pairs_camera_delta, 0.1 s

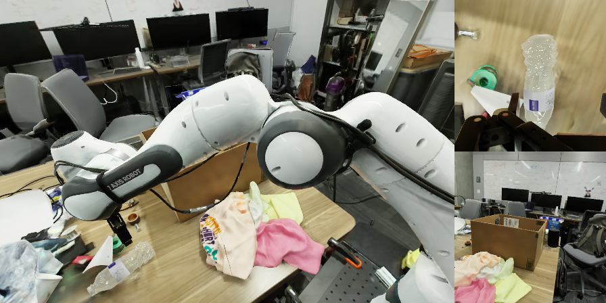R -315 251 674, 8 81 59, 67 39 -63, 83. Camera 754, -6 -81 -58

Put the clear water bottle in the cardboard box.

position x=-14 y=+12 z=+7 rotation rx=-0.4 ry=-4.2 rz=-2.0 grip=-1
